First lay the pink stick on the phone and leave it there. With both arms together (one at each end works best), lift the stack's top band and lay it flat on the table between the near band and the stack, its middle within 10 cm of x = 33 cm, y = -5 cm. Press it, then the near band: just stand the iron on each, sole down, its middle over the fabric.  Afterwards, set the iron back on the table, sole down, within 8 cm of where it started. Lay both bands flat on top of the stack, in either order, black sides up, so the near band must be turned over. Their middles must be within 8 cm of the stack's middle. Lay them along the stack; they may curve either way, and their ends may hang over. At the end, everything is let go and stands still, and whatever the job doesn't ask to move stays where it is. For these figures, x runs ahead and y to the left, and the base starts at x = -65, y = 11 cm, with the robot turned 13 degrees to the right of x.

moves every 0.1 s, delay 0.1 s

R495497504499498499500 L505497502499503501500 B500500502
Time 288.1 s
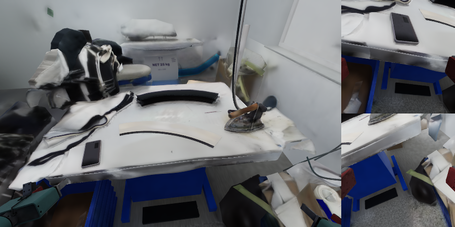C535 R607630307503547588594528482086e593619176 L396630330500547588596474514086e404638208 E500536

R490492508498495497500 L513496503497506502500
R480485516495491495500e548534548 L524488507495512505500
R472480522492487493500e565546585 L533483510492518507500
R470476526492485491500 L537478513492521508500
R468474528492485491500 L539476514492522509500
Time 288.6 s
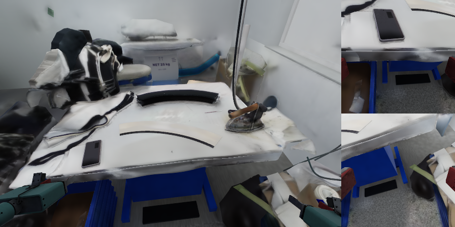C535 R598625314495557582598519493086e608631201 L405624333512556582599483497086e396640228 E500536

R467473528491484491500e524504645 L539475514491522509500
R467473528491484491500e511483632 L539475514491522509500
R469474528492485491500 L539475513492522510500
R467474527492485492500 L538475512492522510500
R467475526492485492500 L537476512492521509500
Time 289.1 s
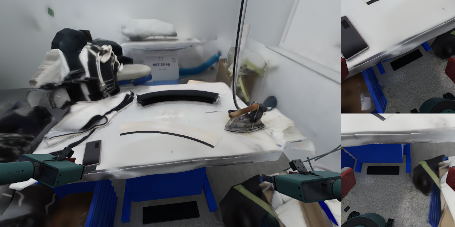C535 R580613328483573566598506518086e613630265 L426613340530572563592497460086e388630273 E500536

R469477525492486493500 L535477511492520508500
R478483517494490495500e492469539 L525483507494515505500
R486489510496493497500e501478523 L517489504496509503500
R495494505499496498500 L509496501498505502500
R499498502 L504499499
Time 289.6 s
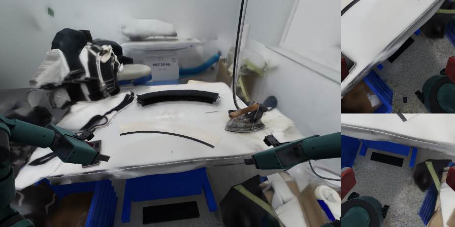C535 R568605337479582553594501535086e606615289 L438604344536581546579500439086e394615294 E500536

L502501498
L502501498
L503501498
L503501498
hold
B504498500
B509496500
B513494500
B516492500
B517491500
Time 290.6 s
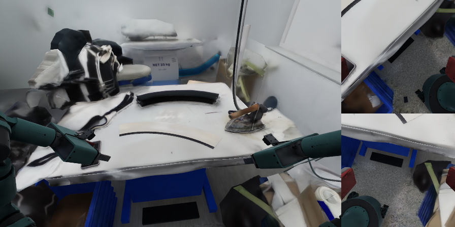C536 R569608336479582553593501536086e608618288 L440607343536582545578500438086e396618293 E500536

B517491500
B517491500
B517491500
B516491500
B516491500
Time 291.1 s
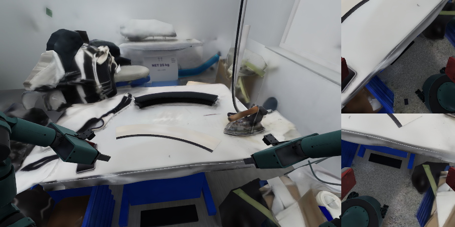C535 R570605338478582553593501537086e608615290 L440604343536582546579500438086e396614293 E500536

B516491500
B517491500
B517491500
B517491500
B517492501
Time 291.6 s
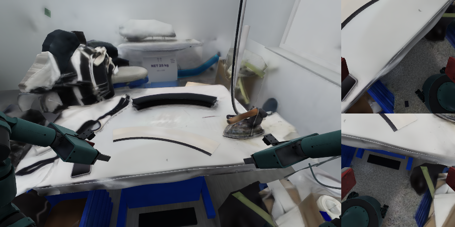C534 R570603333479582554594501535086e608613285 L441603341536582545578500437086e396613292 E500536

B517492500
B517492500
B517491500
B517491500
B517491500
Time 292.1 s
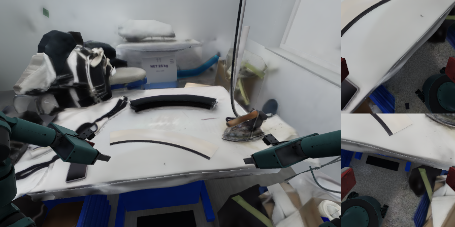C535 R568604338479582553593501536086e606614290 L439604345536582545578500438086e394614295 E500536

B517491500
B517491501
B516491500
B516491500
B516491500
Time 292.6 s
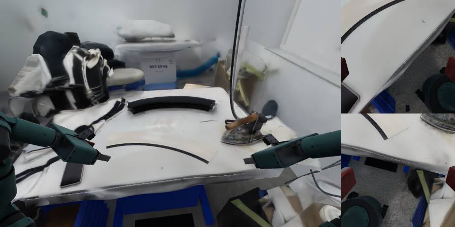C535 R566607340479582553593501536086e605617292 L437606346536582545578500438086e393617297 E500536

B517491500
B517492500
B517492501
B517492501
B517491500
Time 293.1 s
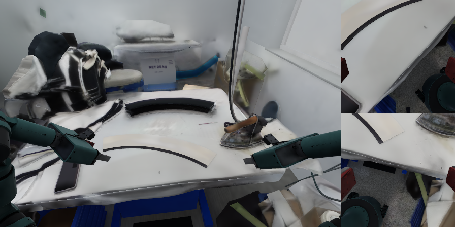C535 R572608332479582554594501535086e610618284 L443607340536582545578500437086e398617291 E500536

B517491500
B517491500
B517491500
B517491500
B517491500
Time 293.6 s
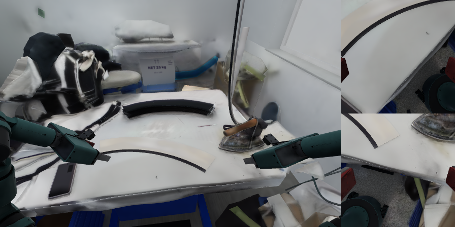C535 R568606337479582554594501535086e606616289 L439605345536582545578500437086e394616296 E500536

B517491500
B516491500
B516491500
B516491501
B517492500
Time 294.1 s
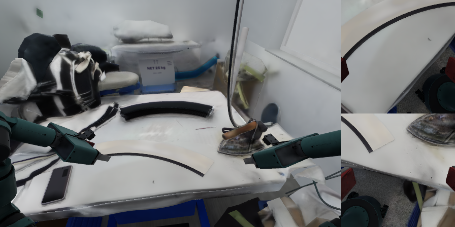C536 R571607335479582553593501536086e609617288 L442607342536582545578500438086e397617292 E500536

B517492500
B517492500
B517491500
B517491500
B517491500
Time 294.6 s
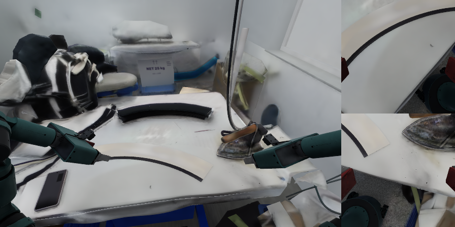C535 R568606338479582553593501536086e607616291 L439606345536582545578500438086e395616295 E500536

B517491500
B517491500
B517491500
B517491500
B517491500
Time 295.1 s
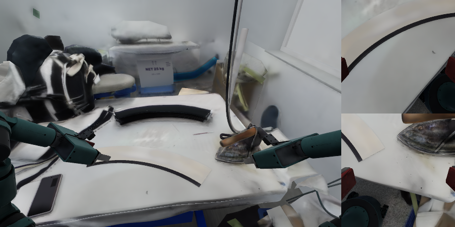C535 R568604339478582553593501537086e607614291 L439604344536582546579500438086e395614294 E500536

B516491500
B516491500
B516492501
B517492501
B517492500
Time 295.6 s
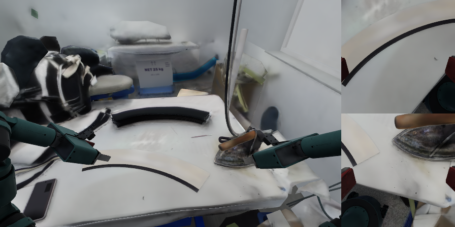C535 R570608338479582554593501536086e608618289 L441608345536582545578500437086e396618296 E500536

B517491500
B517491500
B517491500
B517491500
B517491500
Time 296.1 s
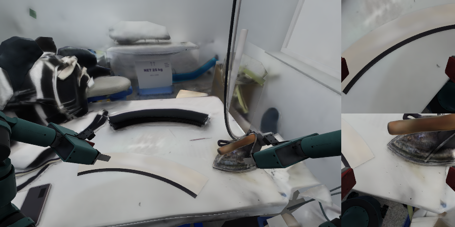C536 R569608336478582553593501537086e607618289 L440607342536582546579500438086e395618292 E500536

B517491500
B517491500
B516491500
B516491500
B516491500
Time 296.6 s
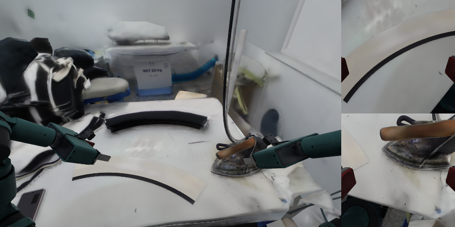C535 R568600334479582554593501536086e606610286 L439600341536582545578500437086e394610292 E500536

B517492500
B517492500
B517492501
B517491501
B517491500
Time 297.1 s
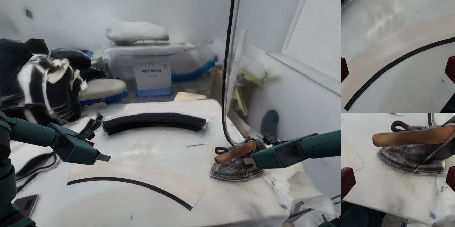C535 R570604340479582553593501536086e609614292 L441603346536582545578500438086e397614297 E500536

B517491500
B517491500
B517491500
B517491500
B517491500
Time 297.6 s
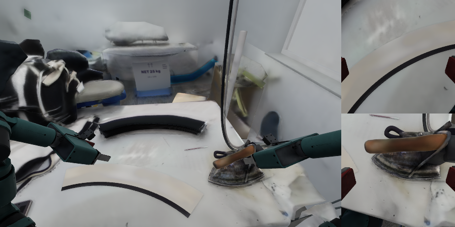C536 R572604339479582553593501536086e610614291 L443604345536582545578500438086e398614296 E500536

B517491500
B516491500
B516491500
B516492500
B517492500
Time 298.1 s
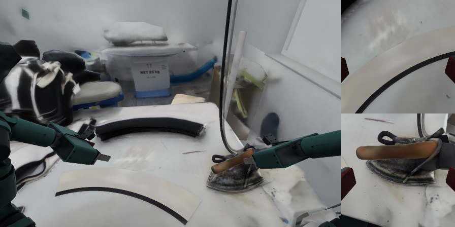C535 R567603336479582554594501535086e604613287 L438603343536582545578500437086e392613294 E500536

B517492500
B517491500
B517491500
B517491500
B517491501
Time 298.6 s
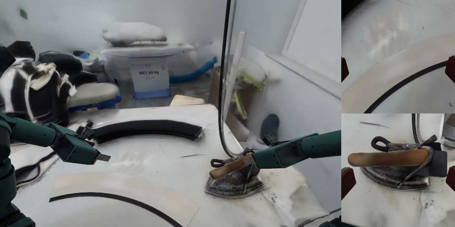C536 R570606337480582554594501535086e608616288 L441606345537582545577500436086e396616297 E500536

B517491500
B517491500
B517491500
B517491500
B516491500
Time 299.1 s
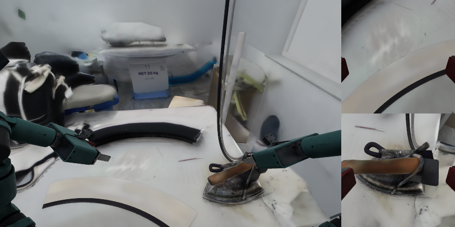C535 R571604340479582554593501536086e609615291 L442604347536582545578500437086e397614298 E500536

B516492500
B516492500
B517492500
B517491500
B517491501
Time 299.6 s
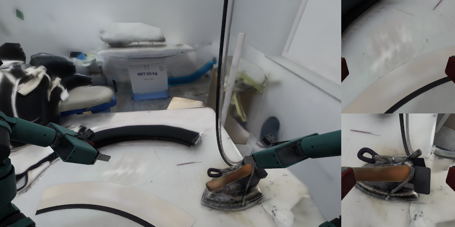C535 R571605338478582553593501537086e610615290 L442605343536582546579500438086e398615294 E500536

B517491501
B517491500
B517491500
B512493500
B508495500
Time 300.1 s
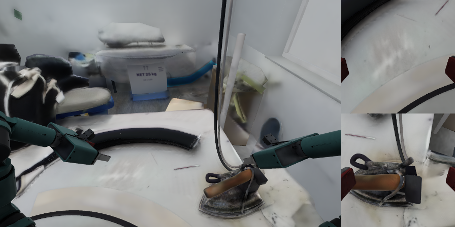C536 R569607339479582553593501536086e607617291 L440606345536582545578500438086e395617296 E500536

hold
hold
hold
E500611
E500611
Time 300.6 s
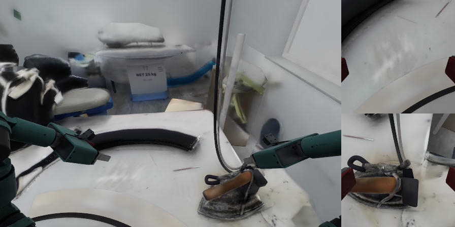C536 R569607339479582553593501536086e607617291 L440606345536582545578500438086e395617295 E500538

E500568
E500518
hold
hold
L509505503500502501500
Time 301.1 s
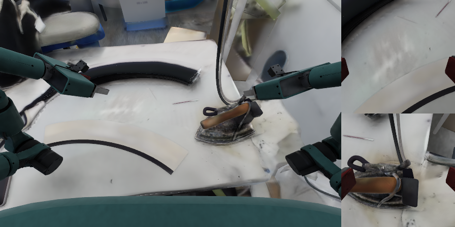C558 R571598336479582553593501537086e609608288 L442597341536582546578500438086e397608292 E500558

L518510506499505501500
L535519510499510502494
L549526514498514503494
L555530515497516503493
L556530516498516503494
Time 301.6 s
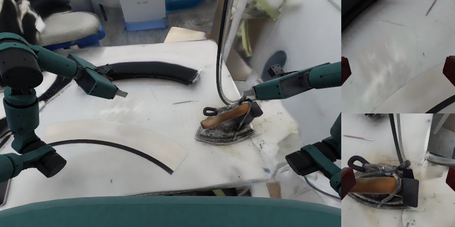C558 R571598336479582553593501537086e609608288 L458607347539584537567502425080e402608292 E500558

L557530516498516503492
L557529516498517503494
L557528516498517503492
L557528516498516504493
L556528516498515504492
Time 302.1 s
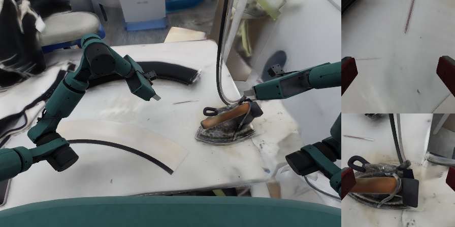C558 R571598336479582553593501537086e609608288 L488624355542588520540502408069e415601297 E500558

L555526516498515503494
L541518511499511502495
L527509507499507501500
L513504504500504500500
L504499501
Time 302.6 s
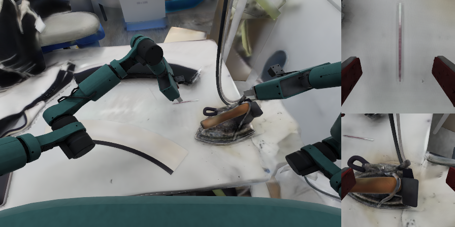C558 R571598336479582553593501537086e609608288 L510635361541591509519501402061e432588302 E500558

hold
hold
hold
hold
L502504500500500500489
L506507500500500500489
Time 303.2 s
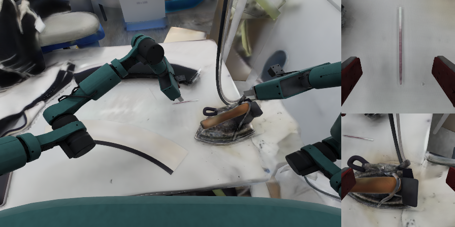C558 R571598336479582553593501537086e609608288 L511634361542590509519501402058e433587302 E500558

L511514500499500500468
L516519500499501500471
L512521500500500500477
L507520500501500500488
L503515499500500500494
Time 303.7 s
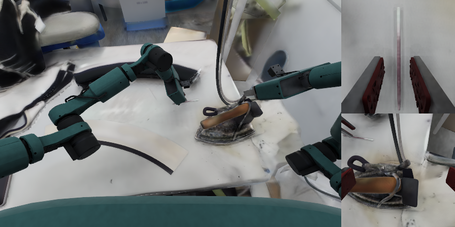C558 R571598336479582553593501537086e609608288 L516643361542590508519500402020e437586301 E500558

L501510499
L500506500
L500504500
L500502500
hold
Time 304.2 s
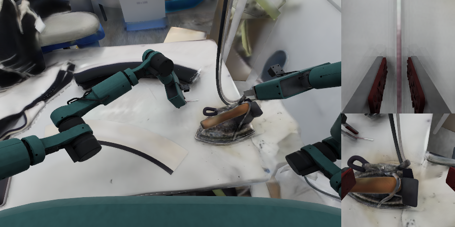C558 R571598336479582553593501537086e609608288 L516648361542591508519500402017e438587300 E500558

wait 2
L500501500
L500503500
L500503500
hold
L500500500
hold
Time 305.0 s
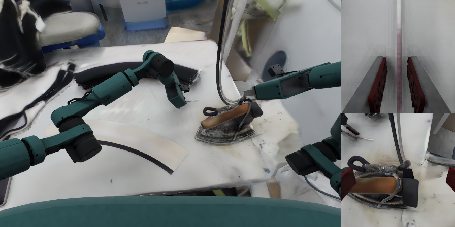C558 R571598336479582553593501537086e609608288 L516648361542590508519500402017e438587300 E500558

hold
hold
L500500500500500500484
L500500500500500500484
hold
hold
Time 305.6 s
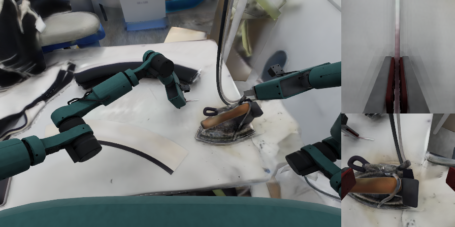C558 R571598336479582553593501537086e609608288 L516648361542590508519500402003e438587300 E500558

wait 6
L497496499
L494492498
L488483495
L483477493
L485482495
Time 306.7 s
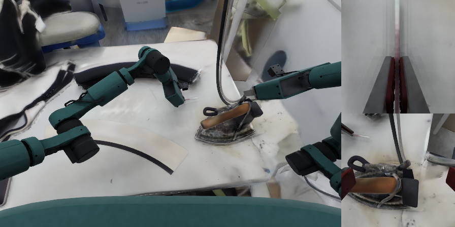C558 R571598336479582553593501537086e609608288 L513642360543590508519500402003e435590300 E500558

L490489497
L496495499
hold
hold
hold
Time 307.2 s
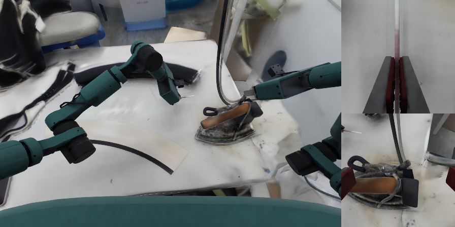C558 R571598336479582553593501537086e609608288 L510638359542590509519501402003e431592300 E500558

B498503506
B496507512
B494511517
B492514519
B492514520
B492514520
B492514520
